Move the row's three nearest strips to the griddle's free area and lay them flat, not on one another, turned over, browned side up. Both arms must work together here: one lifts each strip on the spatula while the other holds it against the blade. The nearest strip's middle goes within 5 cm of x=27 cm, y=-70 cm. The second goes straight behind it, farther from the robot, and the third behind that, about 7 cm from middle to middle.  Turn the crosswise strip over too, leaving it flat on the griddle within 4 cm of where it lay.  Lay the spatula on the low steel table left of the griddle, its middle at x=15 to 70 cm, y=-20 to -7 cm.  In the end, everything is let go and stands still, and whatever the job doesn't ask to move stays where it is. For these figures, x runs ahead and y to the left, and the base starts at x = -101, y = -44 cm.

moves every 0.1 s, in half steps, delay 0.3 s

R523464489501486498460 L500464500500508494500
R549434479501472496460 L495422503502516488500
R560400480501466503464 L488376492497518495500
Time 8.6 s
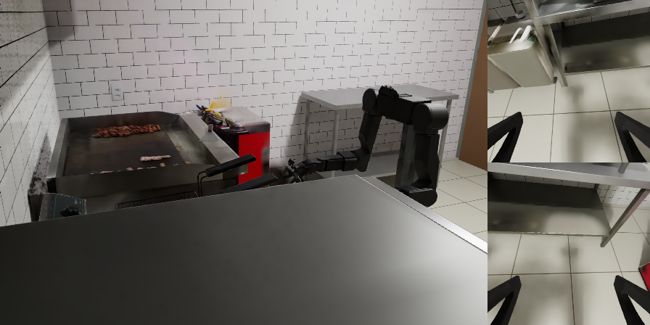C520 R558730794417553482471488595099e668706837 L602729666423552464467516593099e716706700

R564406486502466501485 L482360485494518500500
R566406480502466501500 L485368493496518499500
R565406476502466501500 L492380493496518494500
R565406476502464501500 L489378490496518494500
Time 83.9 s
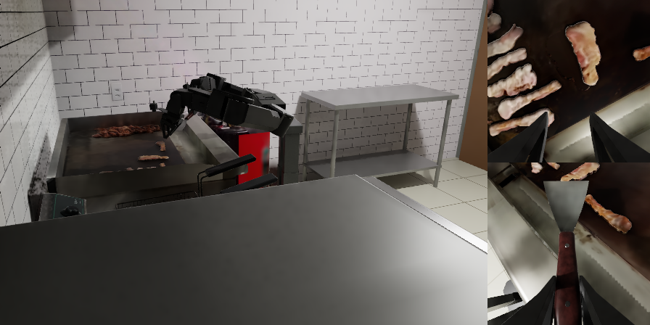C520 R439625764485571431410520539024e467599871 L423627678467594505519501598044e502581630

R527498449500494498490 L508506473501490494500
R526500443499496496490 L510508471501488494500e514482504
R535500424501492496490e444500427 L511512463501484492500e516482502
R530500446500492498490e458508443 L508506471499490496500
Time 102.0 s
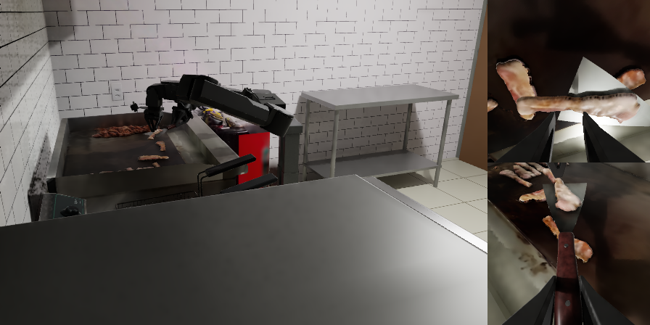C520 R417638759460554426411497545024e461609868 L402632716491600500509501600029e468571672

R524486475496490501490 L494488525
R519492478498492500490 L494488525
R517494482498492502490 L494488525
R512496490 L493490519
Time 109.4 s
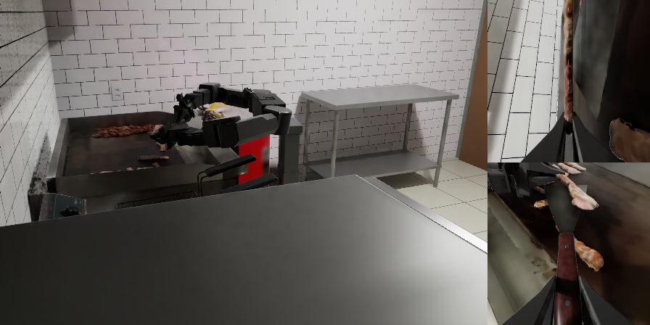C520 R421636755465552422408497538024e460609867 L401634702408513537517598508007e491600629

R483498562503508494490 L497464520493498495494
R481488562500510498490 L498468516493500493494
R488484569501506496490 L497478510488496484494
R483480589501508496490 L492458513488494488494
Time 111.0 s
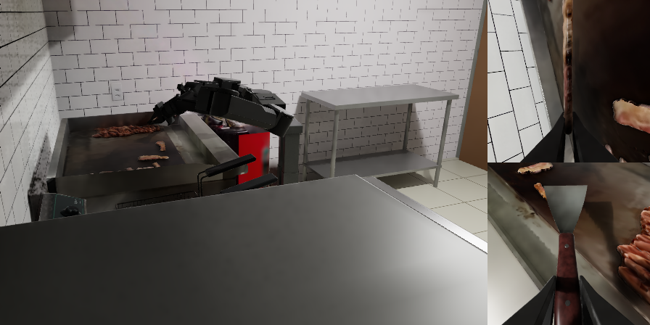C520 R419631800467562428409499541024e490607887 L398620706417553516553585493007e488576641

R494486529498506500490 L499490506
R496486528 L499486508496500499494
R494486527496506499490 L499490504496500497494
R497486524496506499490 L499490506
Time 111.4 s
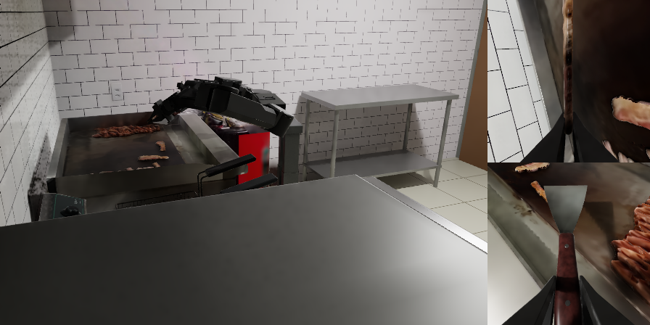C520 R418630803467562429409499541024e491607888 L398619706418556514556583492007e488574643

R497488518 L499492506
R498490512 L499496504
R496492512 L499496504
R496492512 L501496504
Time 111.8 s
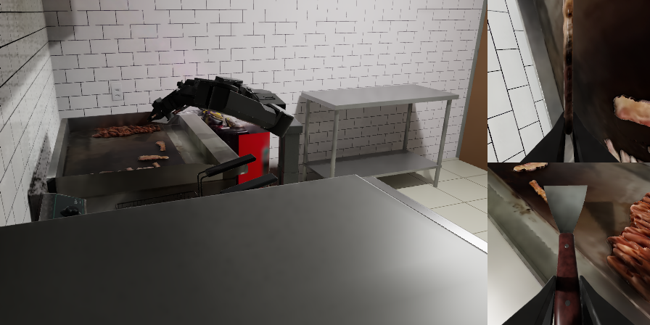C520 R418629806467562429409500542024e493607888 L398617706419557513556582492007e488573644

R497492510 L501498504
R499494508
R499496506
hold
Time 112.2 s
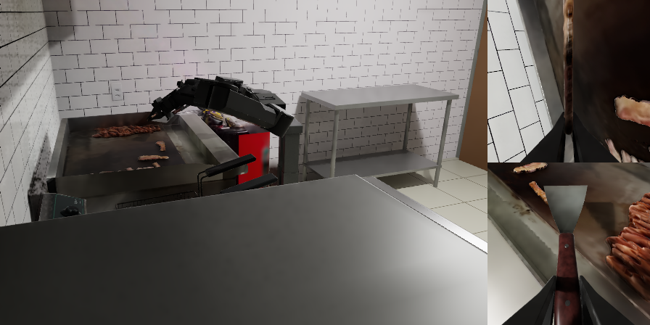C520 R418628806466562429410500543024e493607889 L398617707419557513556582491007e488573644

hold
hold
hold
R500490528502500498490 L502500500475516503494
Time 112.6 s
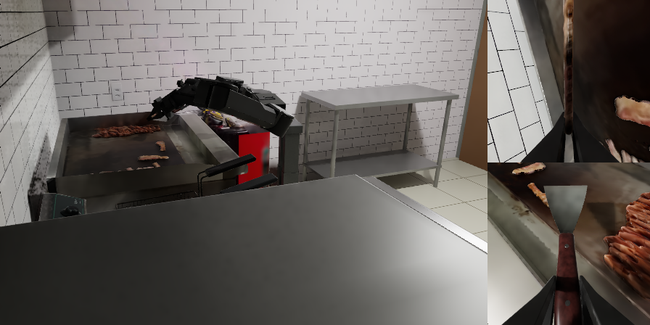C520 R418628807466562429410500544024e494607889 L398617707419557513556582491007e488572645

R500482557 L502500500451534507494
R489472577502506500490 L494494497444538510494
R488482557500506498490 L495496495467522507494
R491492521 L495500493452532509494
L497502493421554513494
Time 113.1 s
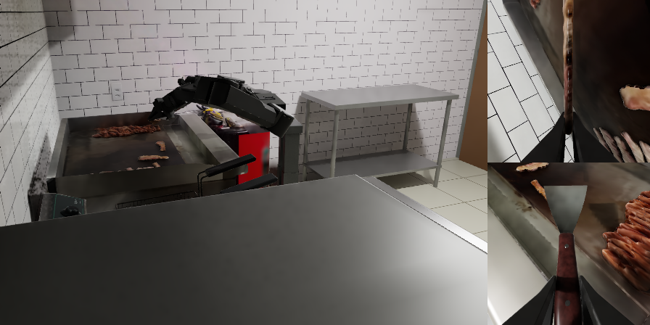C520 R419626813468563429409500542024e496606889 L399617708419558514549578462007e488569647

R501504496 L506504503413560512494e501476524
R501504496 L511506510411564512494e501482520
R501504496 L517520510414562508494
R501504496 L515520508410562509494
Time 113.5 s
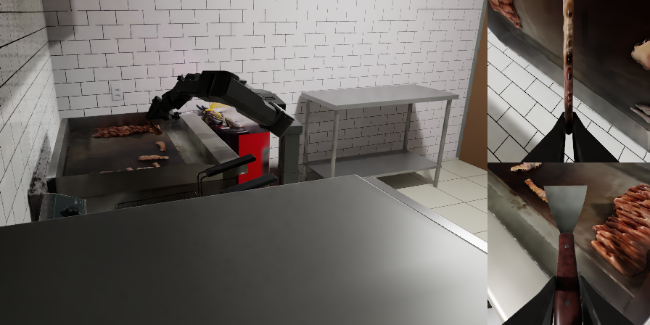C520 R417624819466563430410501544024e498606890 L396615705418556512524553419007e489563652

R501504496 L514516504408562509494e510470528
R501504496 L510516497410560509494e508482515
L511522495416558508494
L506516485411558512494
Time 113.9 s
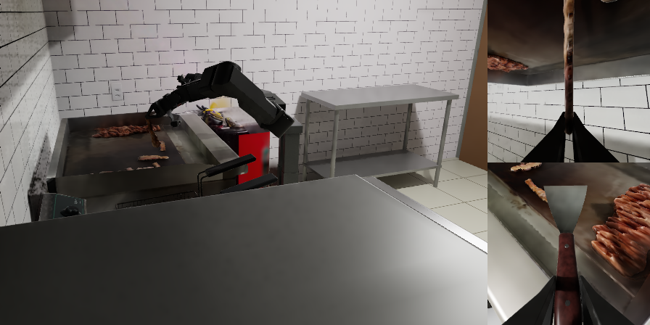C520 R417624819466563430410501544024e498606890 L396614707418555514482498402007e490557657

L495512521444532498495e480508511
L478508541475500490494e456510536
L473506561485500492495
L476518565481500489495
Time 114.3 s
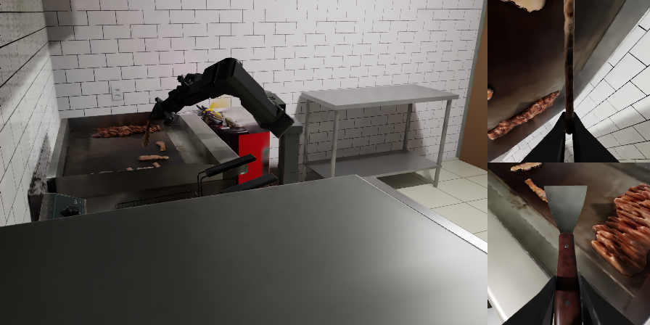C520 R417624819466563430410501544024e498606890 L399617708420559512444435448007e491554661

L474518557475496488494e445518557
L477516549481500491494e449530533
L476524551485500490495
L476528543474494486494
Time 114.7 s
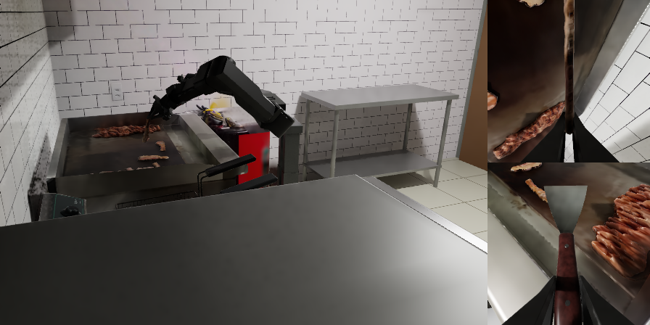C520 R417624819466563430410501544024e498606890 L395619718425566500440432458007e484554671

L473530559470496486495e444530579
L474540551468496483495e440546566
L474546539474496482495
L475538533472494486495
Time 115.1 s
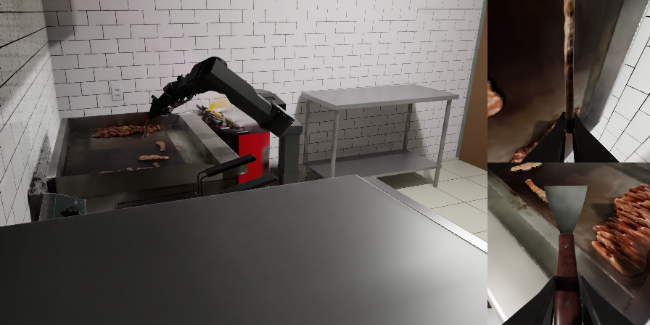C520 R417623819466563430410501544024e498606890 L393622729431571487434431471007e475556683

L480538527470494486494e460544565
L481546519470494484495e458556555
L481564519486496488494
L485566522490498497495
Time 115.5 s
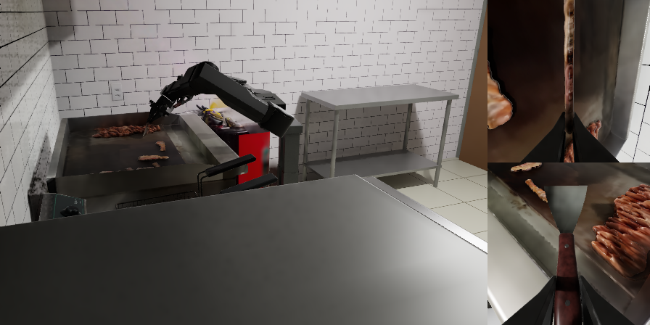C520 R417623819466563430410501544024e498606890 L390630737441574468426435485007e466563698

L489548506494498499495
L494560499e472552496
L492566497e470558486
L500576500503498494495
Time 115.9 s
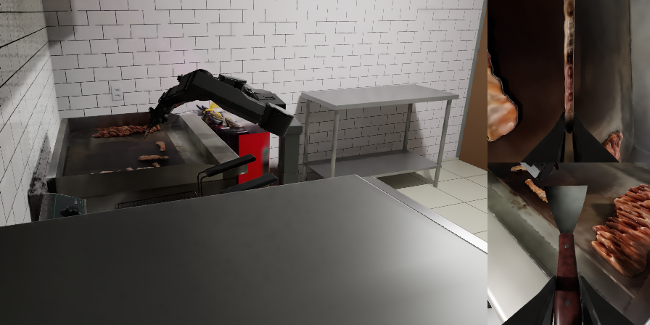C520 R417623819466563430410501544024e498606890 L388641742447574459421439492007e460572707

L499550492
L495526489
L495520493e490524484
L497520493e488526484
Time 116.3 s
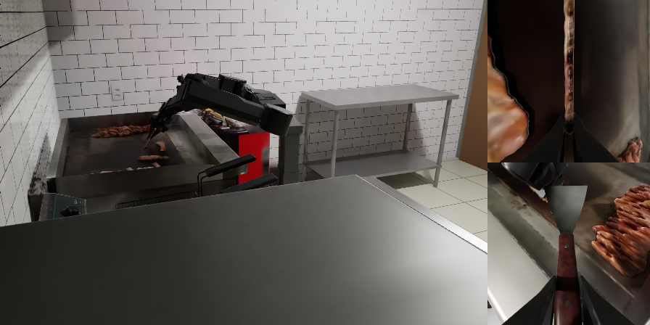C520 R417623819466563430410501544024e498606890 L388651743447574458421439492007e456580707

L501522496505500497514
L495506489502498498509
L496502487500498500506
L494504485
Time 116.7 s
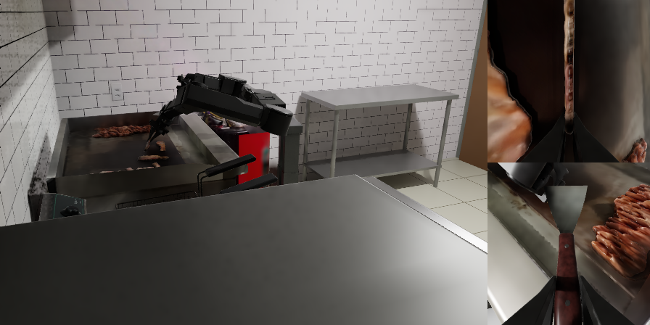C520 R417623819466563430410501544024e498606890 L388655744447573457421439493007e454583707

L494504485
L496504485
L499500490500498500514
L502496498500498500514
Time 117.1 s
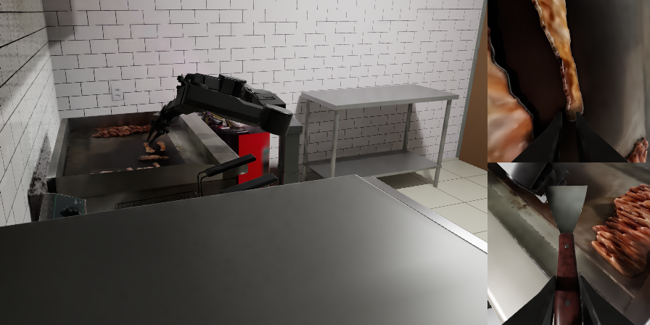C520 R417623819466563430410501544024e498606890 L388655744447573458421439493015e454584707

L515486510500500498519
L524476518500502498512
L534458513510504497514
L540446504520506499508
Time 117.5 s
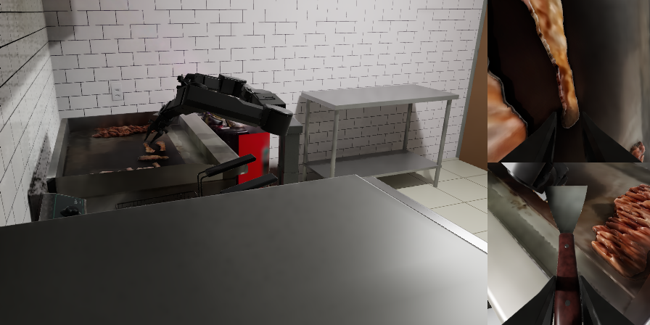C520 R417623819466563430410501544024e498606890 L387654742447573457422438491029e454583705

L540444475529506498505
L544456462533506497500e540448407
L547466454531506496500e544454405
L548466446523508497500
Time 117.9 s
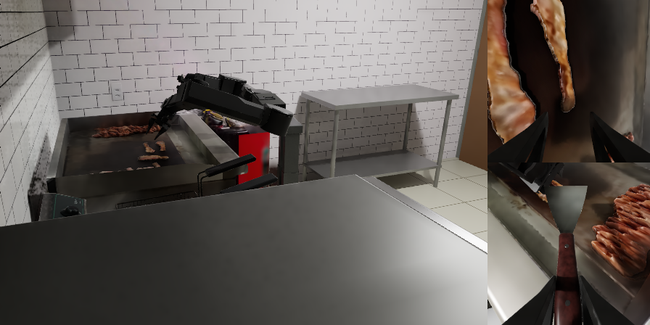C520 R417623819466563430410501544024e498606890 L392646743447577465422440486044e457578699

L544482460519506495500
L542484458517506496500
L544480460519508497500
L544478450521506497500
